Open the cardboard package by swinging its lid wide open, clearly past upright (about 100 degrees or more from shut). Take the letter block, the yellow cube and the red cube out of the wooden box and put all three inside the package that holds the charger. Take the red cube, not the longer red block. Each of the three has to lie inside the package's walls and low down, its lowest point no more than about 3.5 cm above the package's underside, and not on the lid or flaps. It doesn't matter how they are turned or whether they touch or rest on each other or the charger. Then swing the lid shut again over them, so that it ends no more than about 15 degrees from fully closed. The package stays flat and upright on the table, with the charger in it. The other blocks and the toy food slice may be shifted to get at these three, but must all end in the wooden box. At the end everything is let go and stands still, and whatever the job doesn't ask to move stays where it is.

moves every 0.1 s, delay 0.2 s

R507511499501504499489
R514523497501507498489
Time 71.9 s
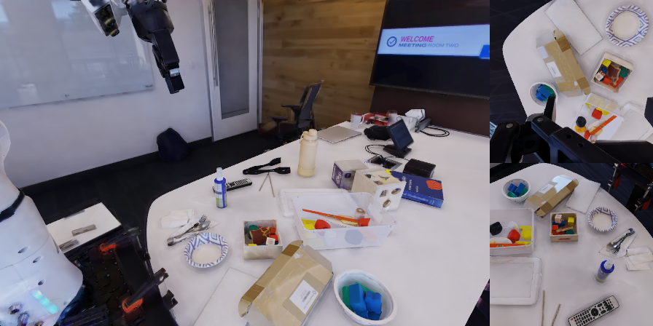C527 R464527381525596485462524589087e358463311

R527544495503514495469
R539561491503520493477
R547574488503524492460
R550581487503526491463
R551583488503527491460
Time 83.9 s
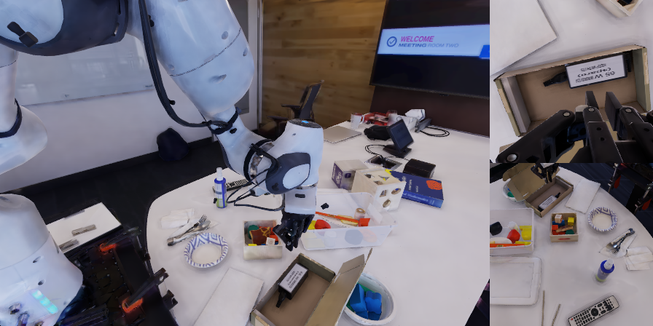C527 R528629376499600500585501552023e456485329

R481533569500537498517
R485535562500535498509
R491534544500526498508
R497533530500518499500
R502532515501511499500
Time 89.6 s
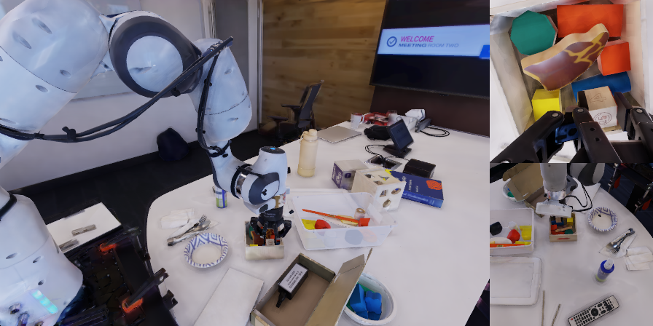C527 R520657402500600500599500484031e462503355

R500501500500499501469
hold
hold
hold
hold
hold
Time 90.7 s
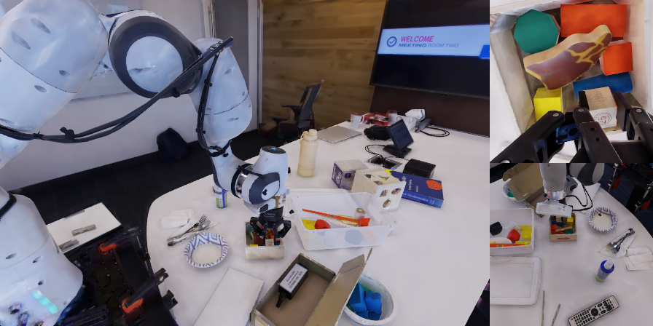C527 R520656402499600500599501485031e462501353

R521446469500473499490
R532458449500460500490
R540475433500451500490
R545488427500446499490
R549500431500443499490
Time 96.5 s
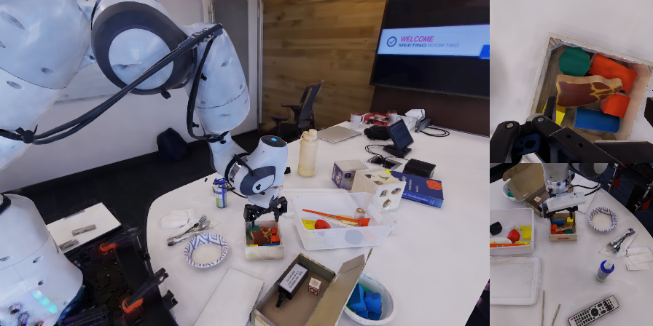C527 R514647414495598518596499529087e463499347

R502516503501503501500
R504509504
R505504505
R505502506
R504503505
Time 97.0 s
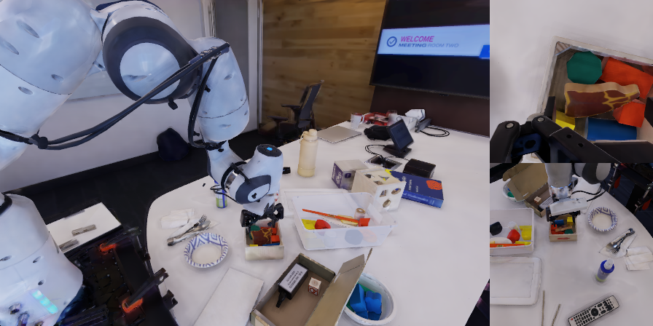C527 R513652414495598519596499527087e464502349

R503503504
R502503503
R501503501
hold
hold
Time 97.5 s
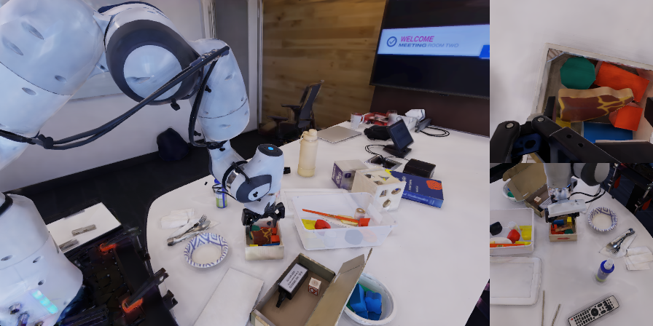C527 R514653416496598520597499524087e464502350

R499499498
R499499499
R499498499
R499498499
R499498499
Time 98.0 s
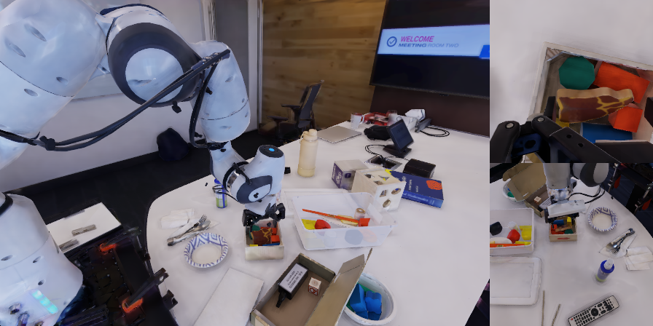C527 R514653415495598520597500525087e464503350

R499498500
R499498500
R499498500
R499498500
R499498500
R499498500
R499498500
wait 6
R498502498
R498504497
R498507496501501500500
R498510496
R499512498
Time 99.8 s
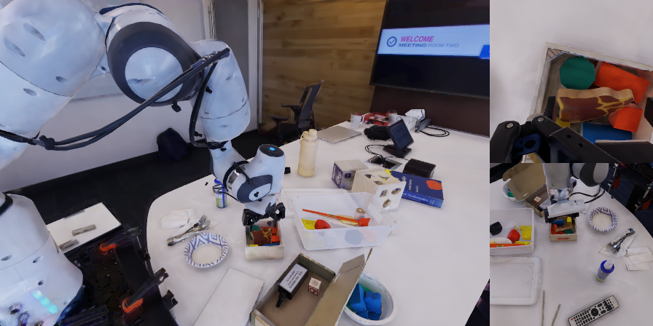C527 R514653415495598519597500525087e464503350

R500514500
R500514501
R502515502
R503516503
R505514503
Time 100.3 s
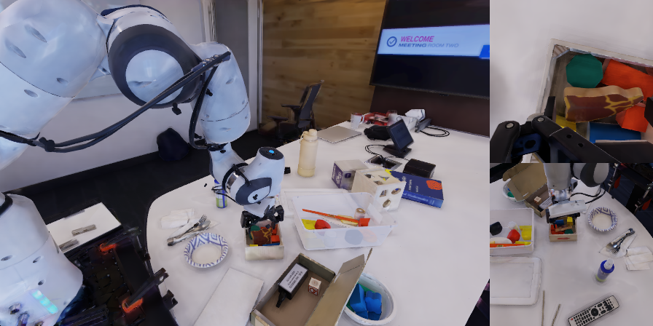C527 R512655414493598519597502525087e464504350

R506515504
R507517505
R507517505
R507516505
R507515504
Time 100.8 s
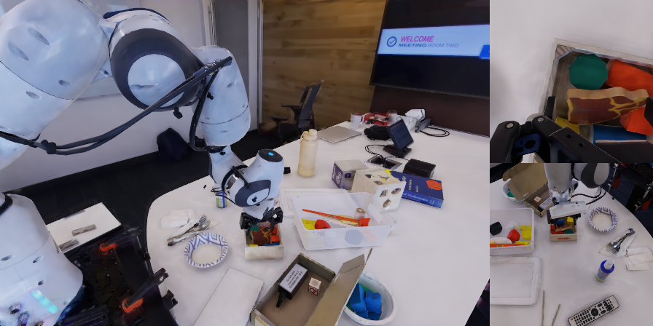C527 R511657414493598519597502524087e465505350

R506513504
R506512504
R506511504
R505507503
R504503502
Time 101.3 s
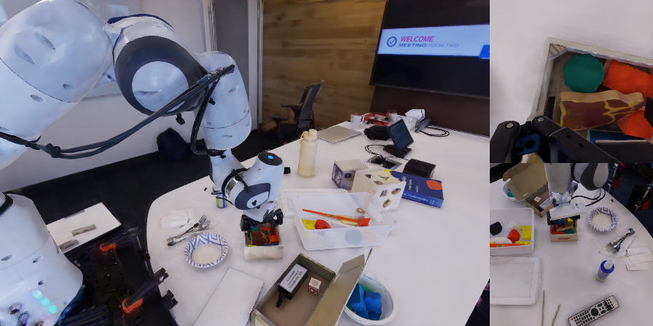C527 R512660415494598520597501525087e465507351

R503499501
R502497500
R501497499
R501497499
R500497499
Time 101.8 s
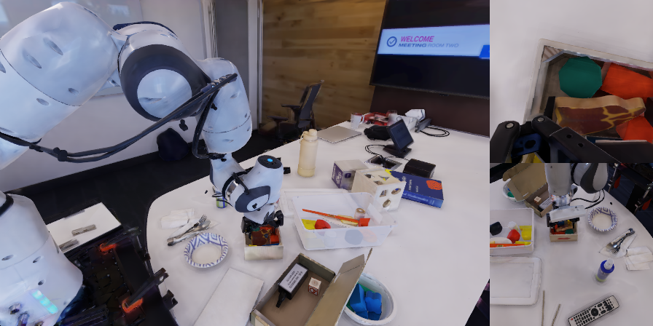C527 R513661416495598521597500525087e466509352

R500498499
R499498499
R499498499
R499498499
R499498499
R499498499
R499498499
R499498499
R498499498
R498499498
R497500498
R497500498
R497500498
R497500499
R498500499
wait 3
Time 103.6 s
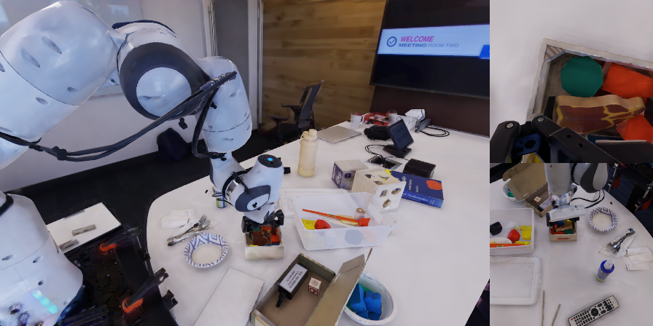C527 R513660415495598520597500525087e466508352

hold
R500500500499500500460
R500500500499500500460
R500500500500500500460
R500500500500500500460
R500500500500500500460
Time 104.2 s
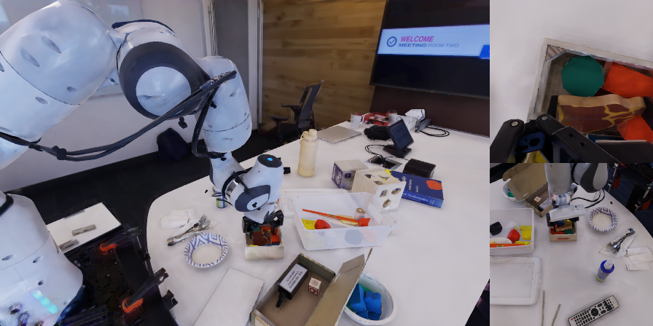C527 R513660415495598520597500525082e466508352

R500500500500500500460
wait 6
R499489499
R498477498
R498462498493500499490
R498450498487500498490
R499447511479501496490
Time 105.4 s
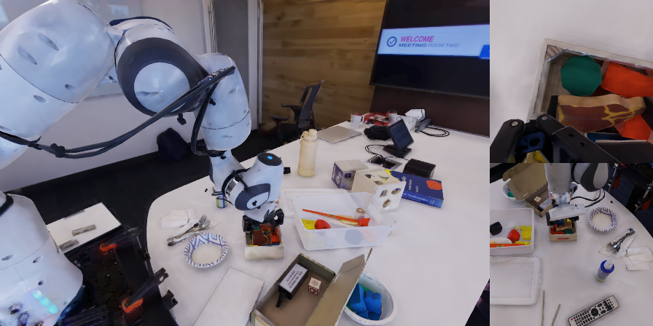C527 R514655415496598518597500525082e461503356

R499449525474502493490
R500467545475502493490
R505485558477501492490
R511503562479501492490
R518515561479501492490
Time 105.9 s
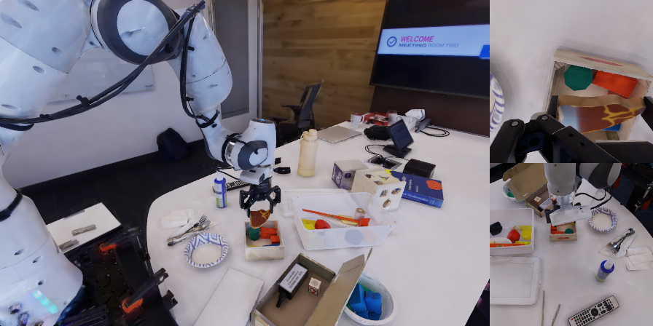C527 R510638427500600490597502525082e449497372

R523523562479501492490
R526527563480500492490
R525526548485500492490
R527540538490500492490
R528551528494501493490
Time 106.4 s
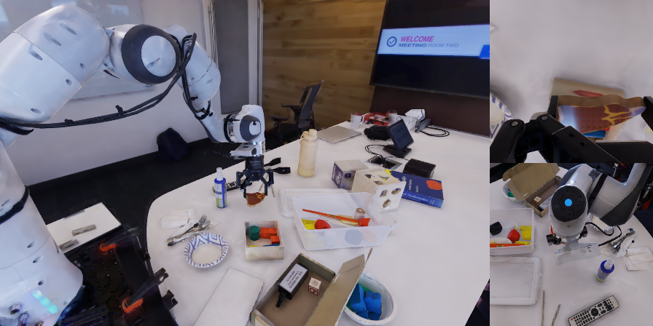C527 R509640446503595469597505525082e443510387

R526562516496501494490
R523568509497501495490
R519562505498501495490
R516551504499501495490
R513540503500501496490
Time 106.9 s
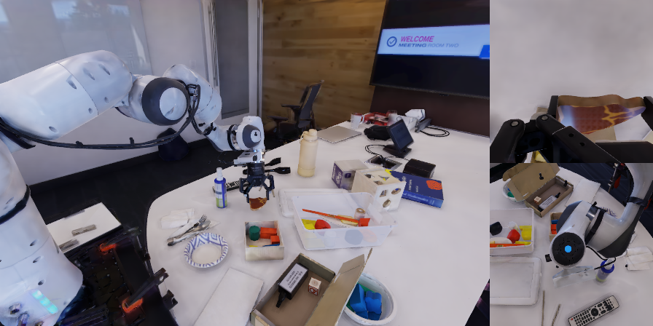C527 R512656452506593464597504525082e443533393

R511533502500501496490
R510523501500501496490
R510517500500501497490
R509512499500501497490
R509510499499501497490
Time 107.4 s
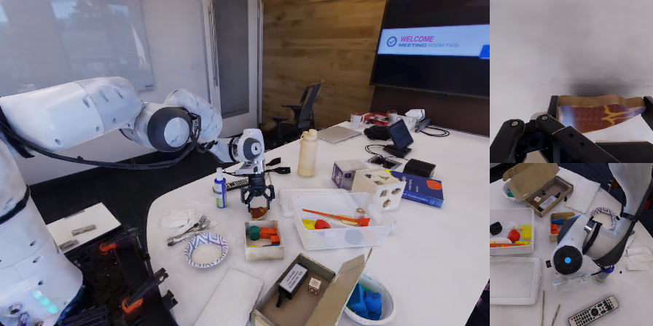C527 R513665452507593464597502525082e442547393

R508510498
R508510498e499520496
R508510499
R508506502501500497490e500511497
R507500504e500505499
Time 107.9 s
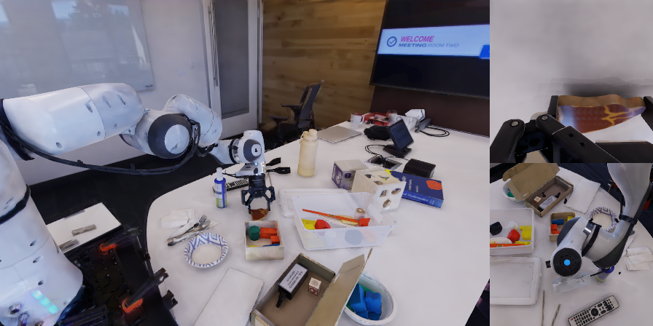C527 R514667451507592462597503524082e442551392

R506496504
R503496503
R502497502
R501498501
hold
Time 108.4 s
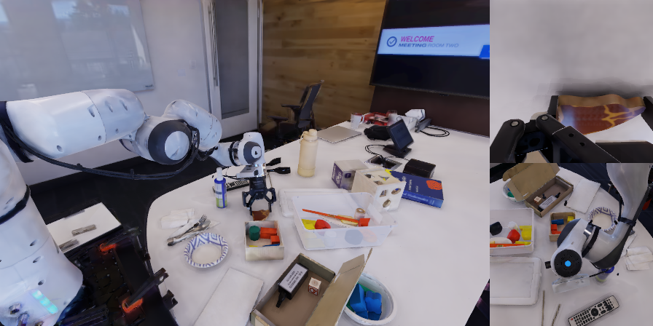C527 R515668452509592463597500524082e441554392

hold
hold
hold
hold
R498499499
R498499499
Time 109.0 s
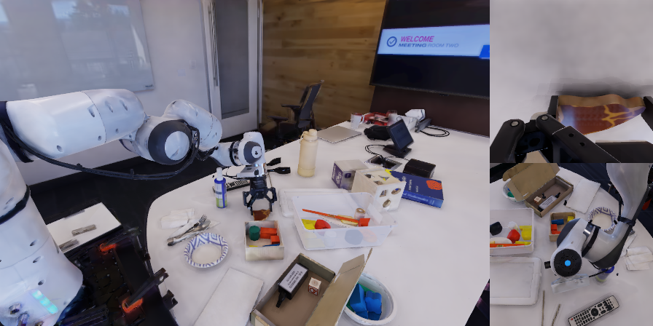C527 R516668452510593464597499524082e442554392

R498499499
R498499499
hold
hold
hold
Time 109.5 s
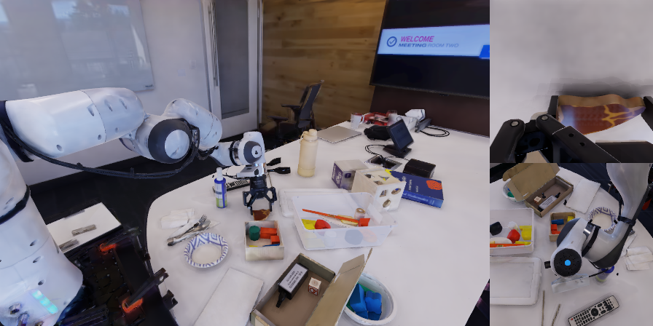C527 R516667452509593463597500524082e442553392

hold
hold
hold
R501501500500500500514
R501501500500500500506
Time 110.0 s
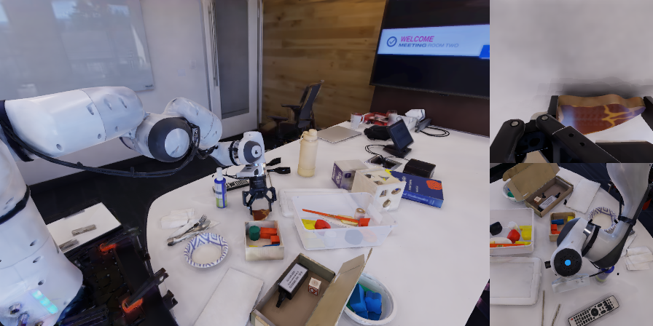C527 R515667452509593463597500524082e442552392

R501501500500500500506
hold
hold
hold
hold
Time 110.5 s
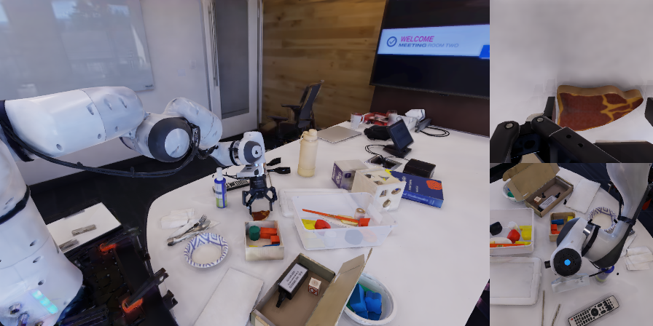C527 R515667452509593463597500524087e442551392

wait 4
R500488501503500501500
R500475501507500502500
R499453500510501498500
R496434496511502495500
R492433475512504492460
R483447462508505494460
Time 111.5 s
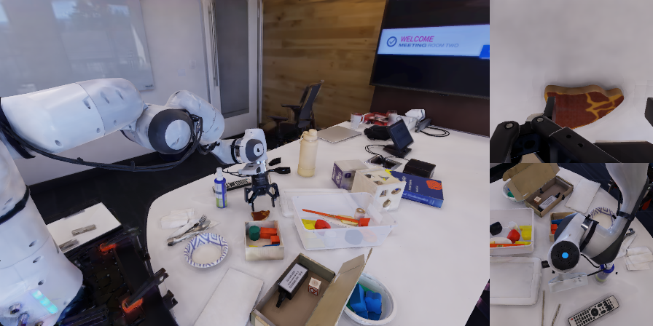C527 R520660457513596474597493524087e443540391

R474463427508507493460
R472486396509508491460
R474496376511508489462
R469504361511509490470
R465506356512510491479e469443494
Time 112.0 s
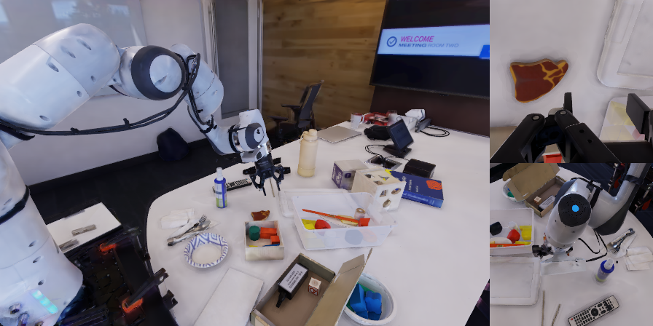C527 R530641448533594494593468517044e443511389

R461512377509510495489e471465504
R467510409508509496500
R479507450506507497500
R491509473505506498500
R498505484503506498500
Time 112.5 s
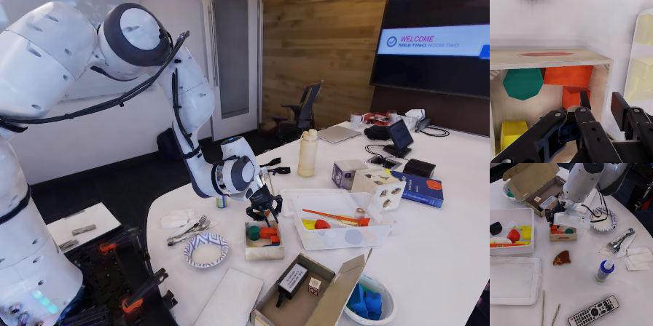C527 R522649414539592501592461509028e439503388

R501500487502505498500
R503495489502505498500
R504492491502505498500
R504492491502505498500
R504492491502504498500
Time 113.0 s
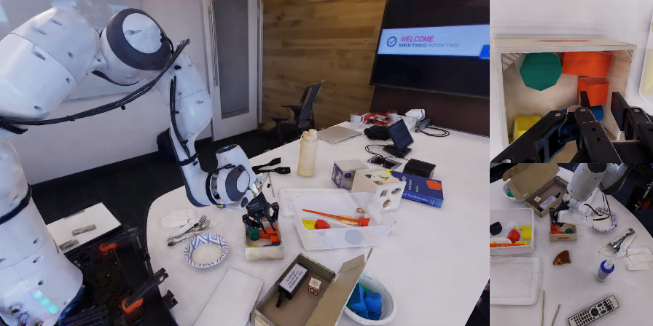C527 R521652413539592501592461508028e439504389

R502493492502503498500
R499496493
R496498495
R496499497
R497499499
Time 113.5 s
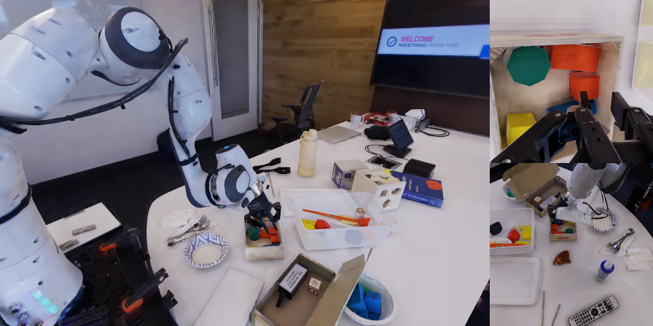C527 R523650411541591501591459504028e438504389

R499498500
R500498500
R500498500
R500498500
R500498500
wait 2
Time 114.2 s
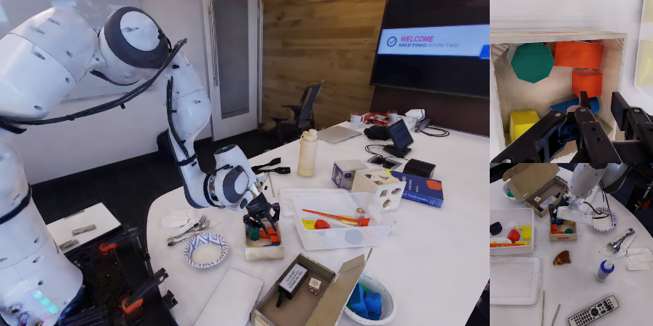C527 R522650411541591502591459504028e438504390

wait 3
R501503501
R503505501
R504507502
R505509502499501500500
R506512503
R507513503
R508516503
R509518504
R509518504
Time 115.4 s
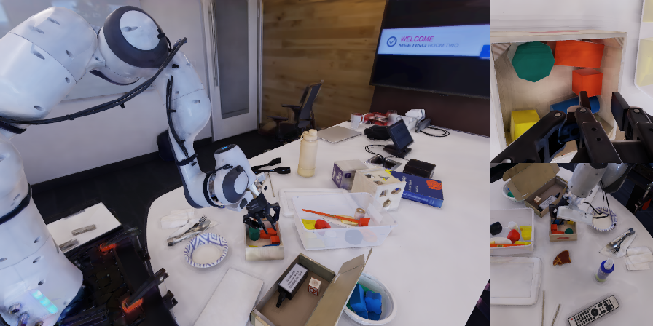C527 R522651410541591501591459504028e438504390

R509519505
R509520505
R508519505
R509519505
R510519506
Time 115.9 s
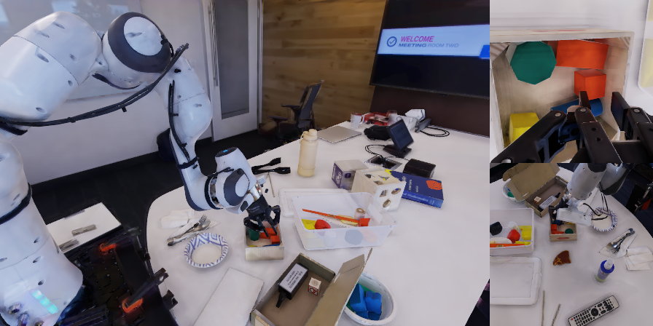C527 R523654410541591501591459504028e439507390

R510518506
R510519506
R510520506
R510519506
R509520505
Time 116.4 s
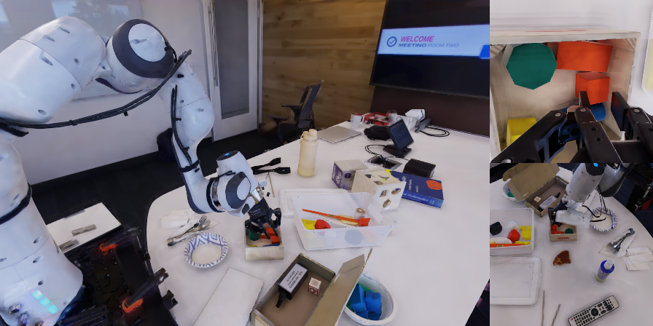C527 R524656410541591500591459505028e440510391

R508520505
R507519505
R506520506
R505520506
R505519506
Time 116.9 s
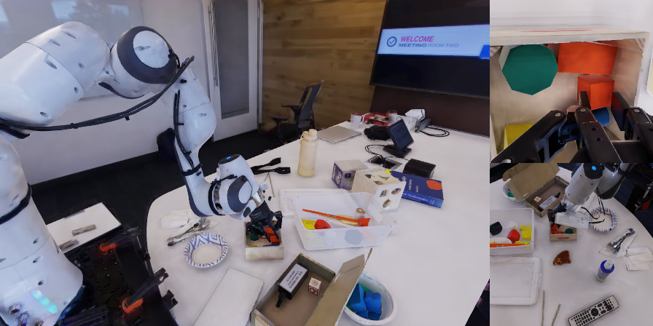C527 R524659410541591500591459505028e441512391

R504519505
R504519504
R500500500500500500500
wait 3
R500505500
R500509500
R497509499
R495508498
R488508497
R482508496
R477508496500500502500
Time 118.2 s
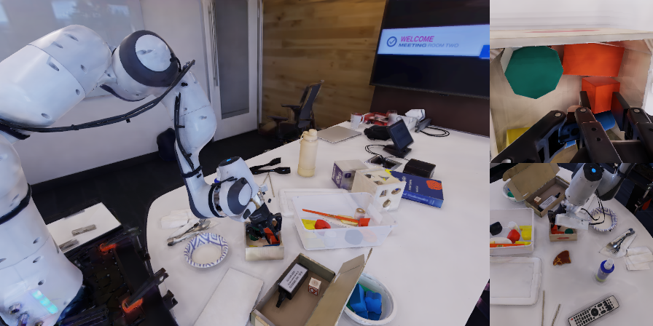C527 R524661410541591500591459504028e440513392

R473508496
R472507496499501505500
R471507496499501507500
R477507497499501506500
R483507497499501505500
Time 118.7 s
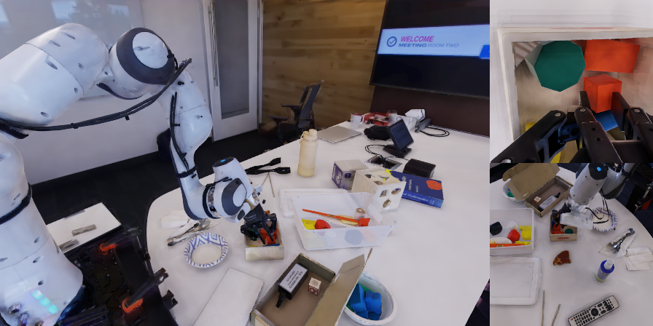C527 R517661409539592501592461505028e439512392

R488508497499500504500
R491508497499500504500
R492508498498500503500
R492507498498500503500
R492507498498499503500
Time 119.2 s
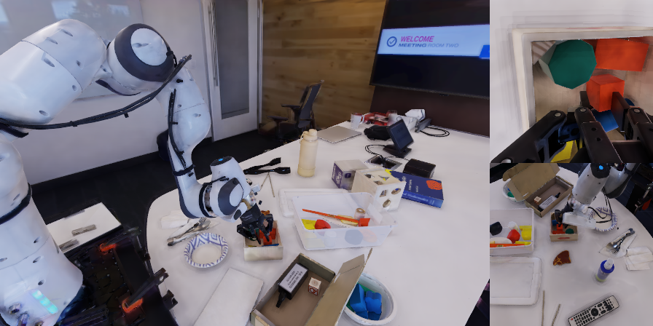C527 R516661409537593501593463503028e439510392

R493507498498499503500
R494508498
R494508498
R494508498
R494508498
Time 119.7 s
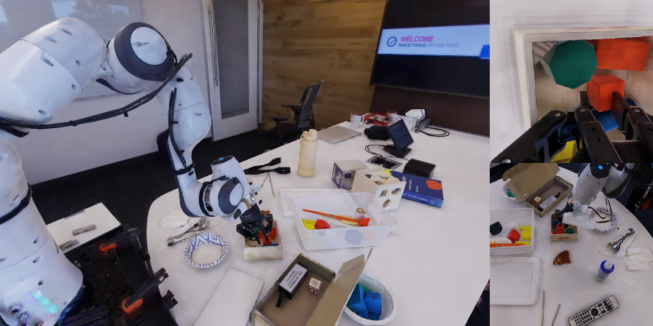C527 R515661409536593500593464503028e439509391

R494508498
R492499496
R491490494
R492490494
R495490496
R504492501500498509500
R511493505501497516500
R520496508501497514520e545488448
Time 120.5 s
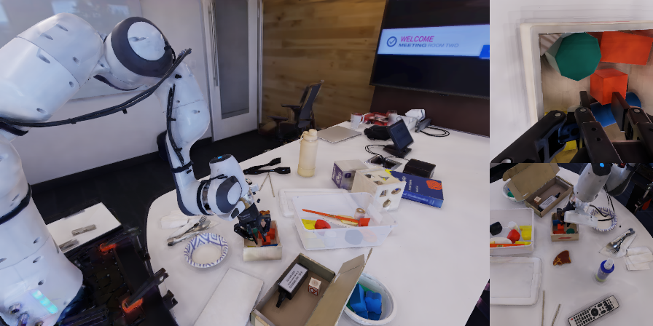C527 R512660407533594499594467504028e441506387

R532496509502498508520e534500463
R526500507501498503517
R513507509500499501508
R505508510
R505509508
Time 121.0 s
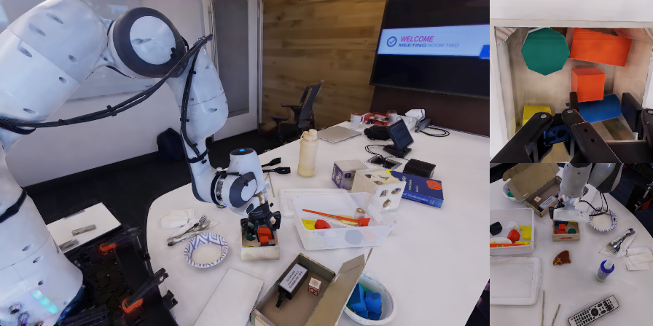C527 R517657408521598501598479506048e451502375

R507508505
R508508503
R508507503
R506505502
R504503501
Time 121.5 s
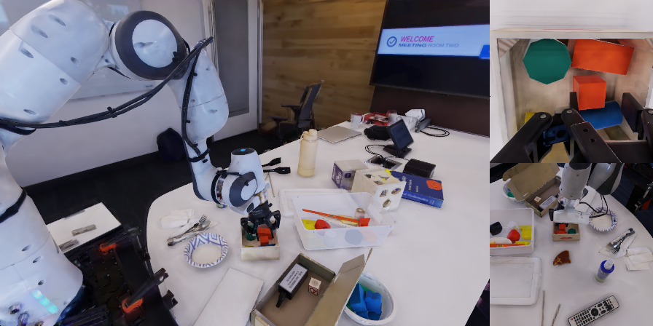C527 R517659410521598501598479506048e452504376

R503500499
R502499498
R502498498
R501498498
R500498499
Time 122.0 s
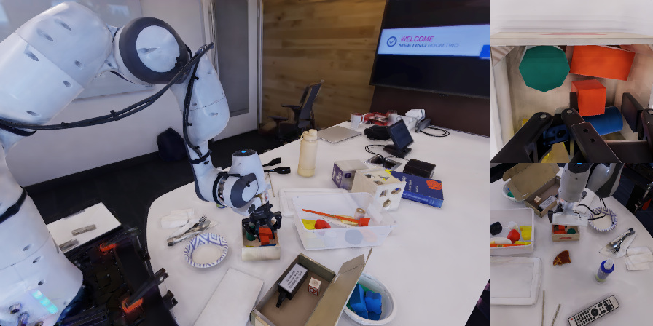C527 R518660410521598501598479506048e452505376

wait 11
R497501500500501501500
R495503500500503501500
R494507500500503501500
R494510500500503501500
R494514499
R495517498
